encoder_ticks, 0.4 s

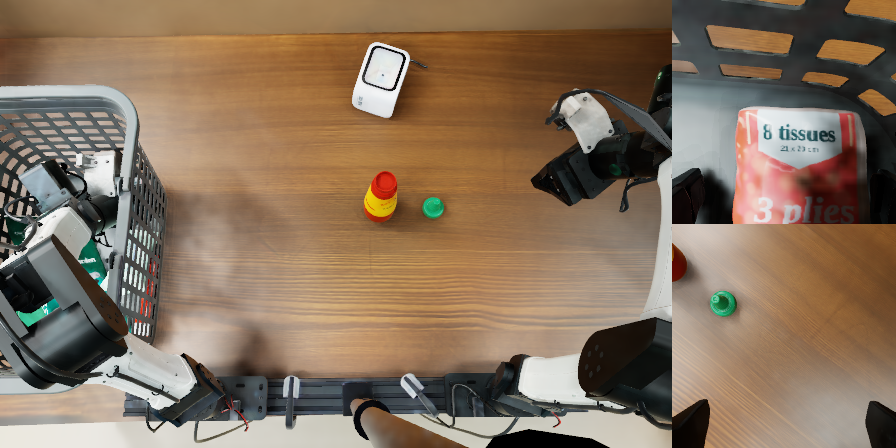R joints -20 92 90 -75 -21 -53, 331 -308 239, 33 26 -91, 60 -80 -1, 83. L joints 35 105 54 -14 24 25, 360 417 47, 56 -11 -82, 2 -99 15, 79. Camera 27 34 908, 31 0 -95, -1 -100 0
1825,3089,3071,1196,1814,1441,83,2447,3241,2665,1887,2319,2328,79

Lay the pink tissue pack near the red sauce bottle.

1825,3089,3071,1196,1814,1441,83,2447,3242,2661,1888,2319,2327,78
